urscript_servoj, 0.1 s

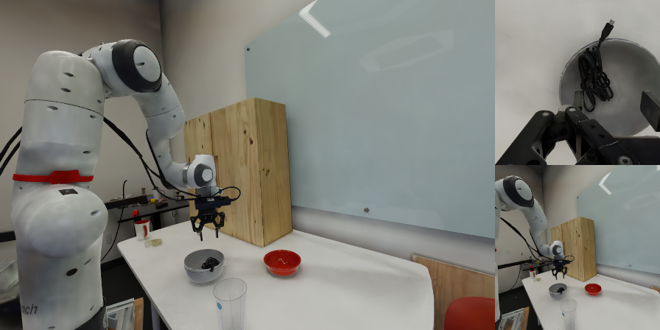R joints 26 8 16 -139 -6 146 -39, 364 330 180, -1 0 -100, -100 8 1, 61. Camera 156 -485 511, 45 89 -5, 89 -45 -6
servoj([0.4568, 0.1439, 0.2719, -2.4207, -0.1090, 2.5429, -0.6881])
rq_move(77)

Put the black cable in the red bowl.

servoj([0.4636, 0.2409, 0.2664, -2.3770, -0.1643, 2.5994, -0.7199])
rq_move(76)
